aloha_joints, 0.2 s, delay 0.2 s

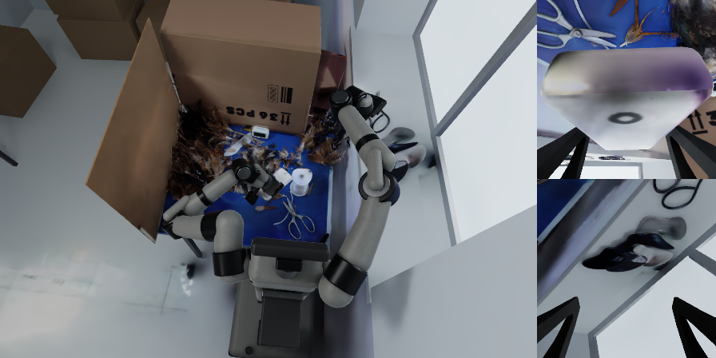R joints -112 22 -92 -59 16 68 -82, 512 -263 520, 12 -38 -92, 70 -63 35, 89. L joints -20 49 -26 -138 -95 -75 -36, 392 50 236, 37 -33 -87, 68 73 1, 71. Camera -194 48 1392, 46 2 -89, 7 -100 1
[-0.352, 0.859, -0.460, -2.416, -1.666, -1.302, -0.637, 0.79, -1.955, 0.385, -1.611, -1.034, 0.277, 1.195, -1.423, 0.99]

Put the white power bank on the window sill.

[-0.469, 0.795, -0.632, -2.407, -1.716, -1.302, -0.603, 0.33, -1.955, 0.385, -1.611, -1.034, 0.277, 1.195, -1.423, 0.99]
